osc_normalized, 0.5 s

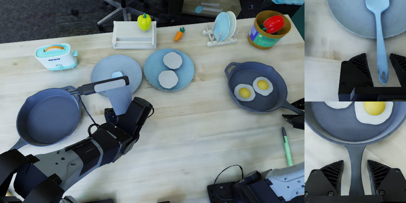R 242 -504 22, 51 43 -74, 64 -77 -1, 45. L 336 94 22, 73 11 -68, 13 -99 -2, 47. Camera 58 25 655, 41 -5 -91, -13 -99 0

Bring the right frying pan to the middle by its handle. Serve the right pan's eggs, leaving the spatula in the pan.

[0.003, -0.005, -0.003, -0.002, -0.003, -0.003, 0.03, -0.001, 0.001, -0.004, 0.000, 0.000, 0.000, 0.02]
